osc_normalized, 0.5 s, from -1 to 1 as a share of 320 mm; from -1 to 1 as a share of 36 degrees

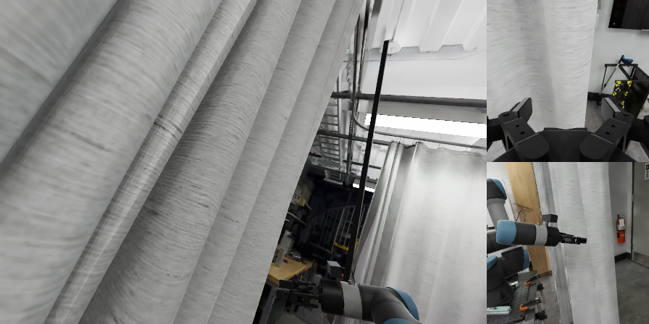R 455 -136 315, 89 29 -35, 32 -95 3, 85. Camera 231 460 473, 66 -72 21, -73 -55 40

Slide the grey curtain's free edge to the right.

[0.001, 0.001, 0.002, 0.000, 0.000, 0.000, -1.00]
